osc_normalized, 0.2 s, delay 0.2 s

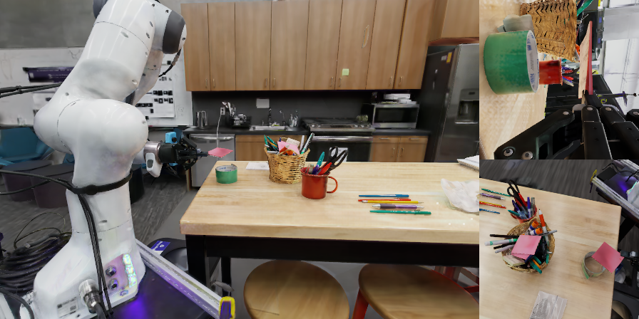R 410 114 109, 50 -86 0, -7 -4 100, 2. Camera -191 -515 323, 76 59 -26, 61 -79 -1

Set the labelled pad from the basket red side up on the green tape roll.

[-0.004, -0.002, -0.002, -0.002, 0.006, -0.001, 1.00]
